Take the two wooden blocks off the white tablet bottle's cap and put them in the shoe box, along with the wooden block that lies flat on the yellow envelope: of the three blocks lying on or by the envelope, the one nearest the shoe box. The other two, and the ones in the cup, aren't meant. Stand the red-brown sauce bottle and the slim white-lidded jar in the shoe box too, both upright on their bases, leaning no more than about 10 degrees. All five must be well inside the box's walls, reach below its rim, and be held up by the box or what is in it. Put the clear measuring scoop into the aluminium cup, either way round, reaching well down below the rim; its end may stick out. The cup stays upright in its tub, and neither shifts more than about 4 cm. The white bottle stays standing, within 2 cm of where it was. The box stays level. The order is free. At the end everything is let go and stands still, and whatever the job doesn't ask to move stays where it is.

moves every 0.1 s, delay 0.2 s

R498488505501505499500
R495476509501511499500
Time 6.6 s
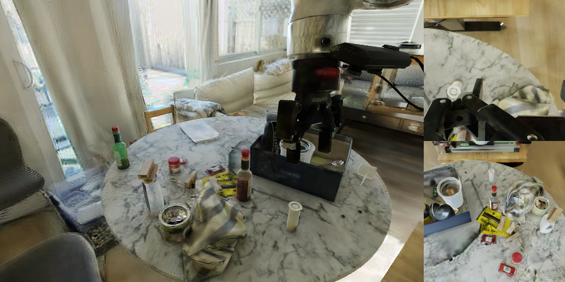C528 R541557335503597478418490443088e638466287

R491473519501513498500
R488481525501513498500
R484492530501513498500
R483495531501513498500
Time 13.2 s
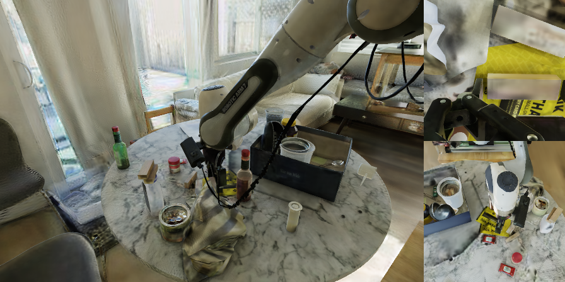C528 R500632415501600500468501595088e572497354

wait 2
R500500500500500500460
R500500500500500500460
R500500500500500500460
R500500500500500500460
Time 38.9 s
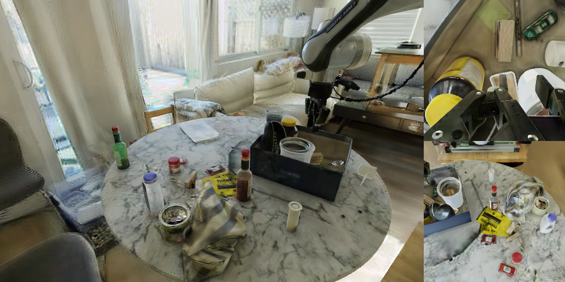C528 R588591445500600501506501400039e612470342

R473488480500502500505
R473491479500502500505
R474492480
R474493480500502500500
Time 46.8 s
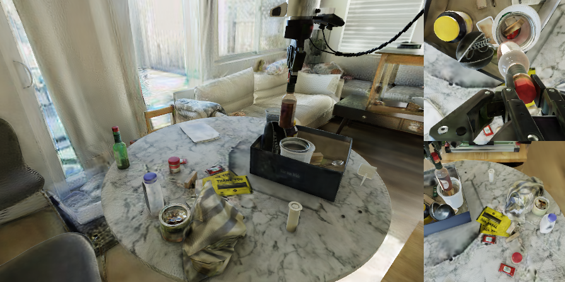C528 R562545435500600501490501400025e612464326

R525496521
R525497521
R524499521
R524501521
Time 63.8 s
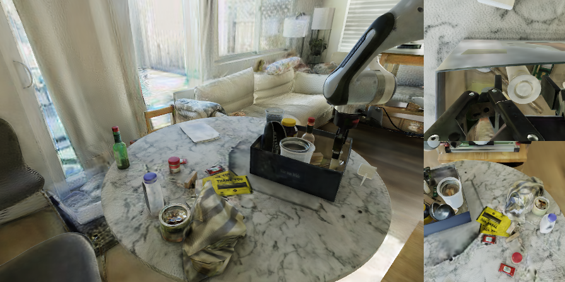C528 R613615438500600501443500418050e614473349

R501466497499504500500
R501470497499509501500
R503480496500514501500
R504483495500517502500
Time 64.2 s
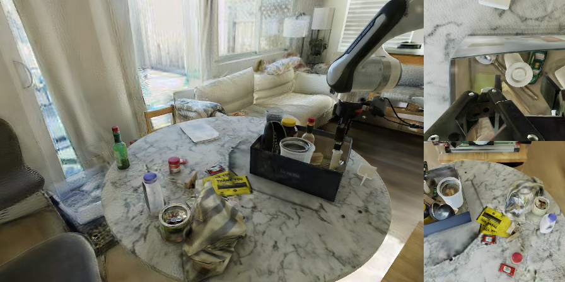C528 R613605438499600501439500421050e615470343

R505485491499518502500
R506486490499518502500
R508489489500518502500
R509491488500518503500
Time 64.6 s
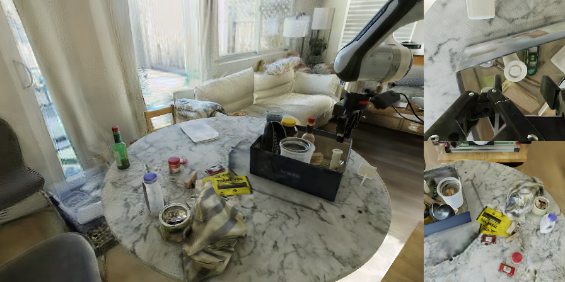C528 R615598437496600501421497439050e617467337

R510493487500518503500
R511494487500518502500
R511498486500518502495
R511500486500518502495
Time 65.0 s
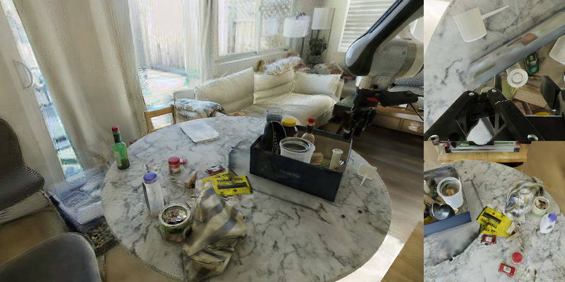C528 R619594432492600502407494463050e620465331

R512503486500518502495
R511503487500518502500
R510506488500518502500
R509508488500518502500
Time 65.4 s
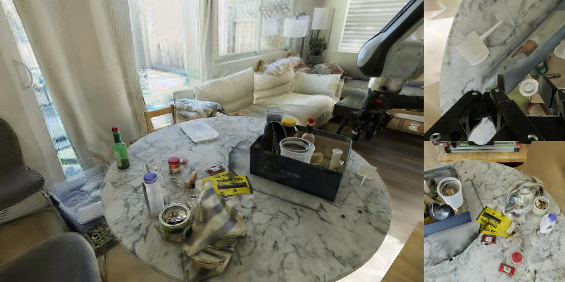C528 R624595427490599505401491489045e622464327

R508511489500518502500
R508511490501518503500
R507513492501518503500
R505514493500518502500
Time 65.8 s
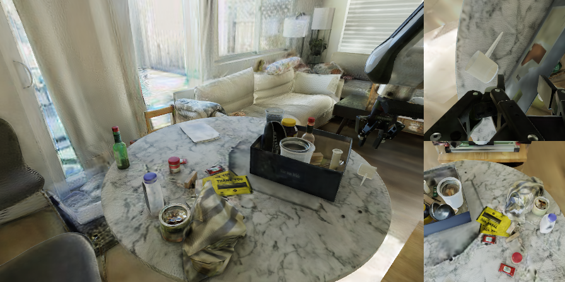C528 R628599423488599507402487517044e623463325

R503516495500518502500
R503516496500517502500
R501510497500510501500
R500508499500508501495
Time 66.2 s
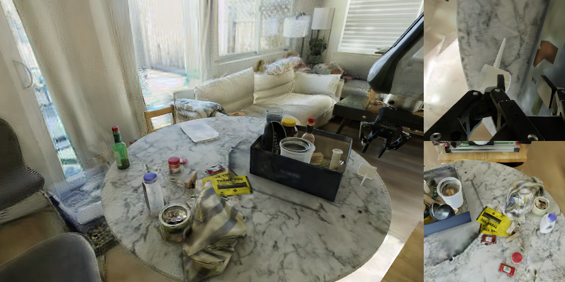C528 R630605420487599511411484543044e623464327

R499508499500511502495
R501511498500510501500
R499507499500506500500
R498505500500506501500
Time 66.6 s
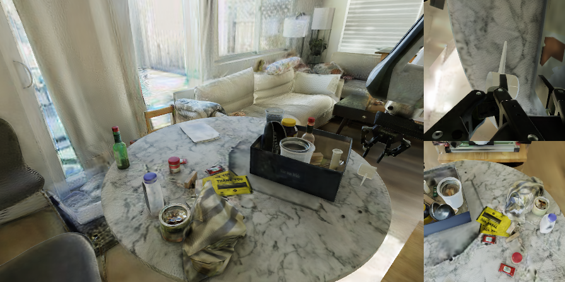C528 R631609420487598513419482556039e622465330

R499506499500507501500
R500508499500507501500
R499508499500508501500
R499504500500506501500
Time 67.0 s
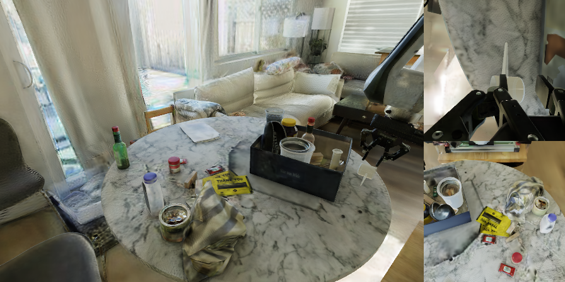C528 R631611419487598514425481564039e621465332

R499502500
hold
hold
hold
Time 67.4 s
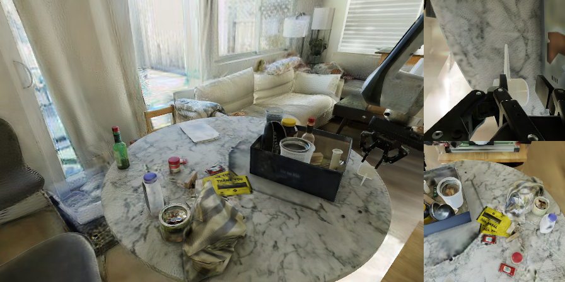C528 R631613419487598515430481568039e621466335

R499512500
R498523500500499500500
R499520501
R500515502
R499511501
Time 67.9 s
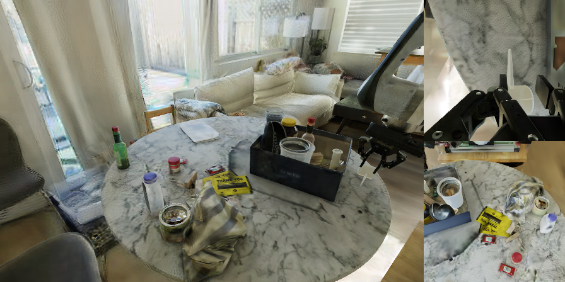C528 R631619419488598514429481568039e619468339

R500517499
R500515502
R499507502
R500505501
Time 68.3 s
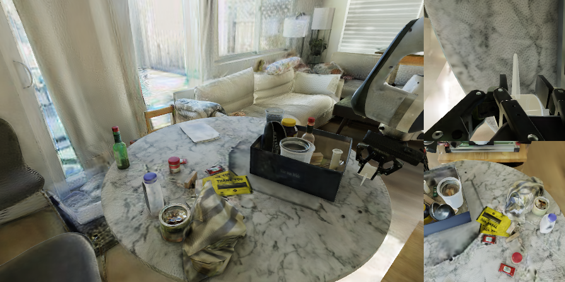C528 R630625419487598514429481568039e618471345

R500506500
R501508500
R500508501
R500507501
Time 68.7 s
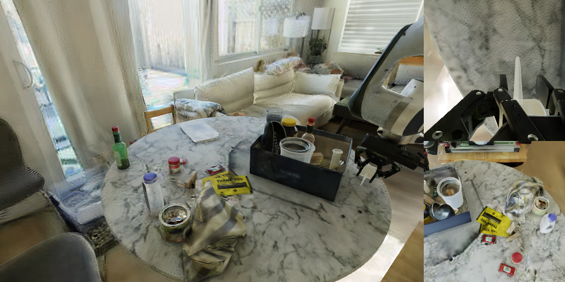C528 R630627419487598514429481568039e618472348

R500507501
R501503501
hold
hold
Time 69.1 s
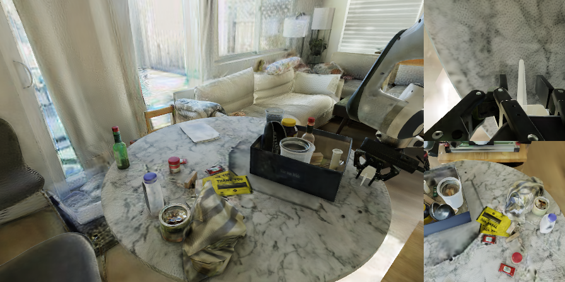C528 R630630419487598514429481568039e618474351

hold
hold
R500500500500499500461
R499500500500499500461
R499500500500500500464
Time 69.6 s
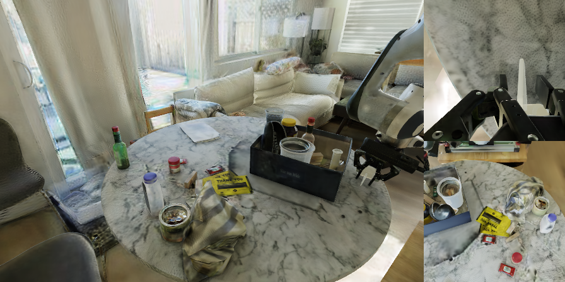C528 R631630419487598515429481568038e618474351

R500500500500500500474
R500500500500500500484
R500500500500500500493
hold
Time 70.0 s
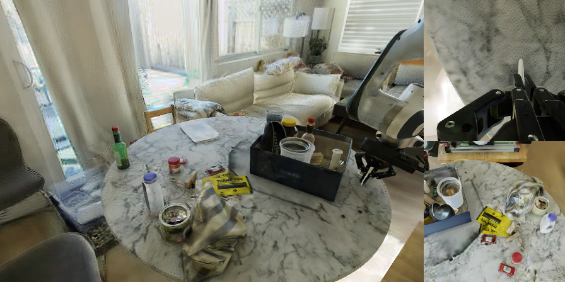C528 R630630419487598515429481568006e618474351

hold
R500486500
R500473500
R499454498
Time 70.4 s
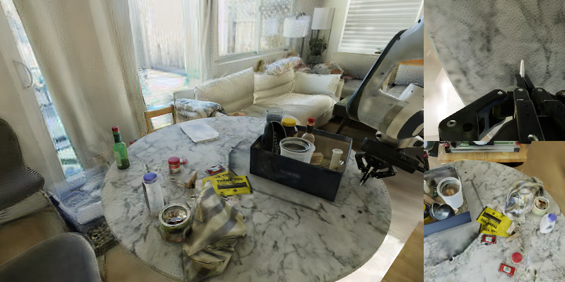C528 R631630420487598515429481567004e618473349

R499447496
R498448496497498501496
R497454496495497501496
R489464499489493502496
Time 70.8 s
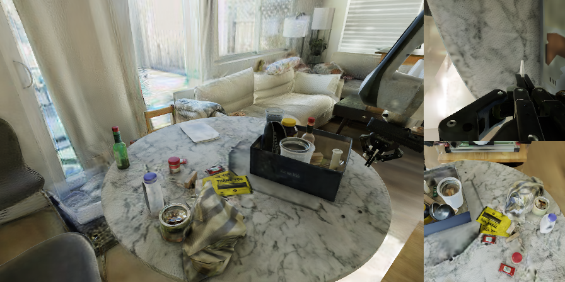C528 R630611420487598515428480567004e621466334

R479470500485490502496
R473476502484490503496
R472479502486490502496
R471483500487490503496
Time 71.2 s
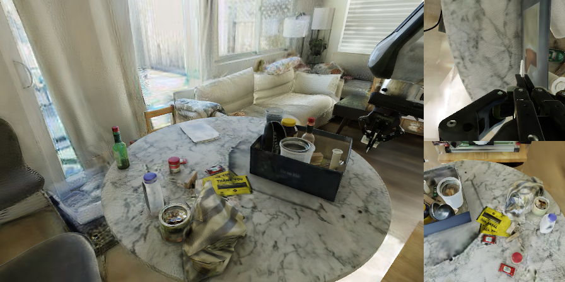C528 R624596419483598497421488560004e623463324

R471483501487490503496
R470484501486490503496
R469485502486490503496
R467486502486490503496
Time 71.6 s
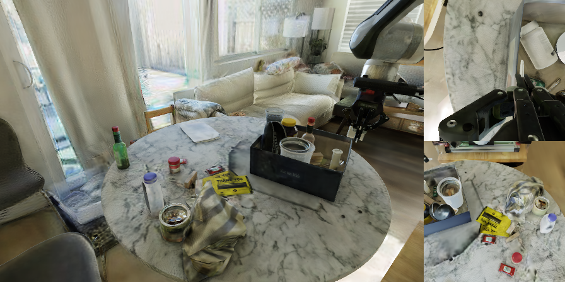C528 R612588418482595475413496549004e620465331

R468487502486490503496
R467488502486490503496
R466488502487490504496
R466489502487490504496
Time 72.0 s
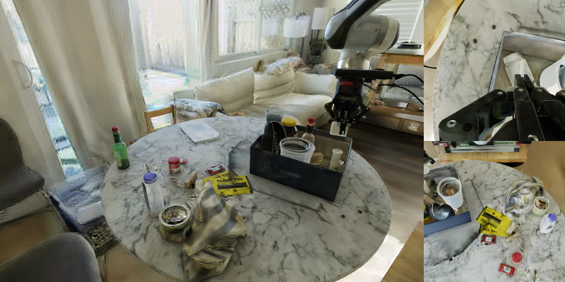C528 R598582417484587453406502535004e614470342

R467490502486491503496
R466493503486490503496
R465494503486490503496
R465497502487490503496
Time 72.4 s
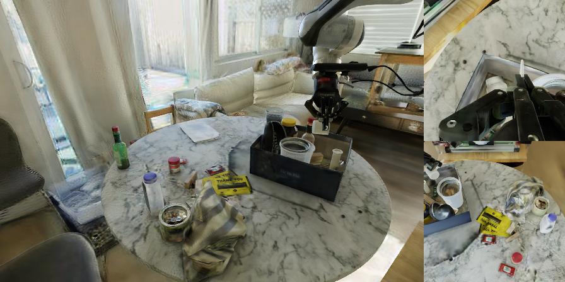C528 R585578417489575435402503520004e608478355

R466500503487490503496
R474513503488491503496
R482521503489493502496
R491517502494496501496
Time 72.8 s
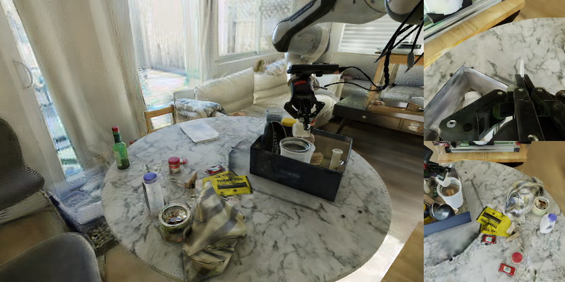C528 R571578417497561421400502505004e601491367

R496511502
R499509501
R500515500
R499517499
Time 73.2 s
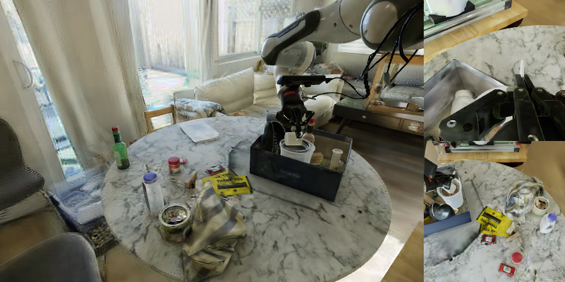C528 R568585418501554416400501500004e598502374

R498509500
R498505500
R499507500
R499509500
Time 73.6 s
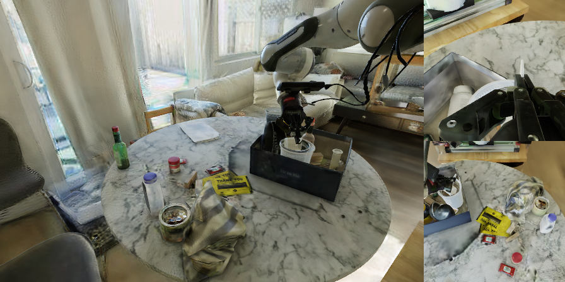C528 R568590418500554416400501500004e598503375

R499510500
R499508500
R499506500
R498503500
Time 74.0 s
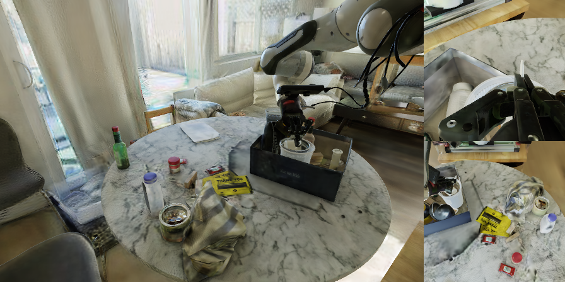C528 R568593418500554416400501500004e598504376

R498501500
hold
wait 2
R499501500500500500520
R500500500500500500520
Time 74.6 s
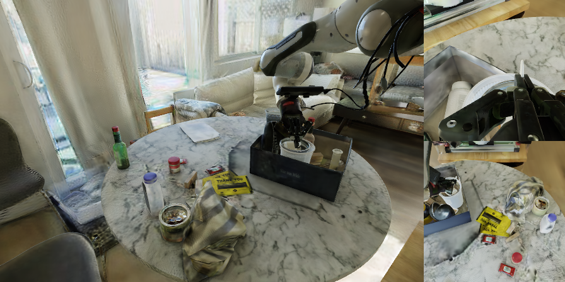C528 R568594418501554416400501500004e598505376

R500500500500500500519
R500500500500500500509
R500491504
R500482508
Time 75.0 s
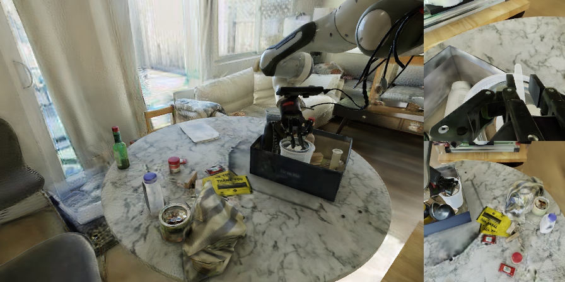C528 R568594418501554416400501500024e598505376

R500468511504500500513
R500463511508500500513
R500458508513500500530
R500460506515500500521
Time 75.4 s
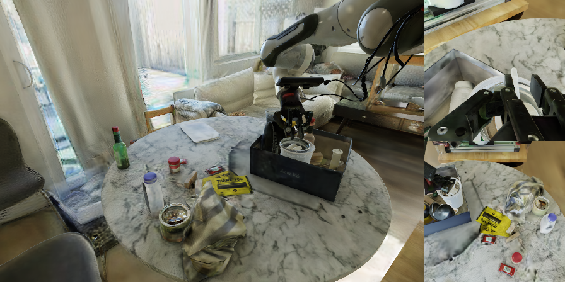C528 R567585421501558418400500500032e598502374

R501463505516500499539
R502464505515500499530
R501470504512500500533
R501476503510500500524
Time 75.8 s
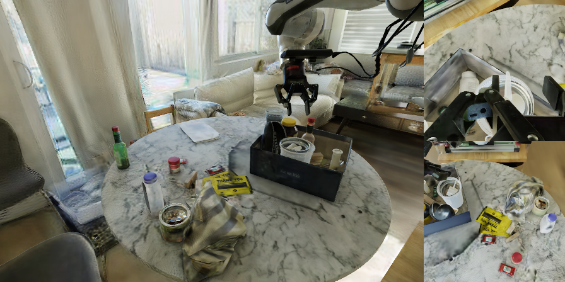C528 R567567425501575433400500499059e600487363

R501490502505500499515
R501498500501500499507
R501503499
R501502500
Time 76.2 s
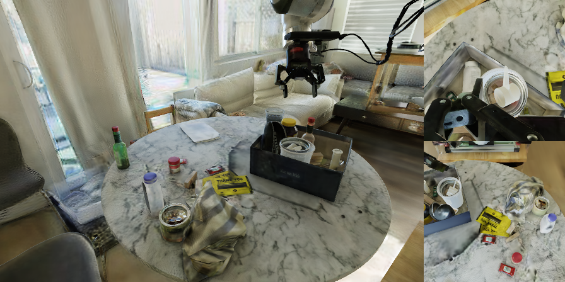C528 R567558427501582443400500499088e602480356

hold
hold
hold
hold
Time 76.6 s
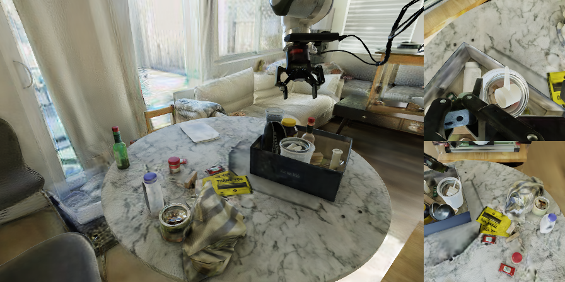C528 R567559427501582442400501499088e602480356

hold
hold
hold
hold
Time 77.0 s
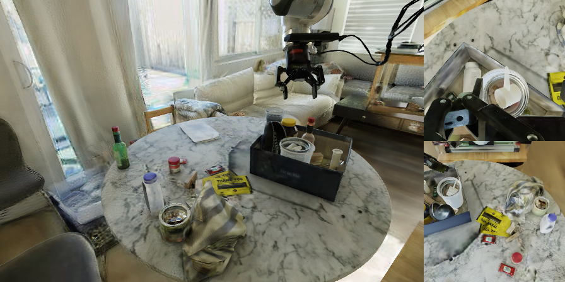C528 R567559427501582442400501499088e602480356

hold
hold
hold
hold
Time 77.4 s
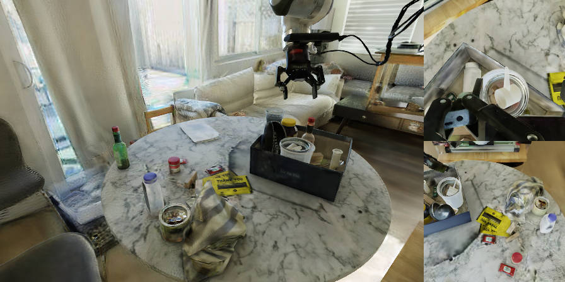C528 R567559427501582442400501499088e602480356

hold
hold
hold
hold
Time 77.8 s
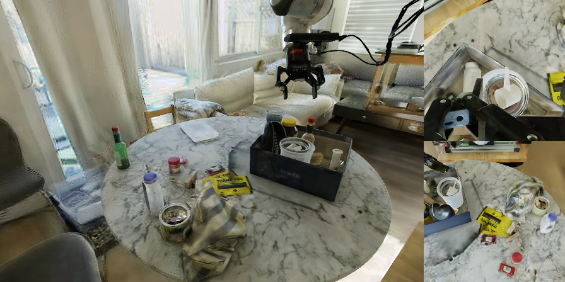C528 R567559427501582442400501499088e602480356

done
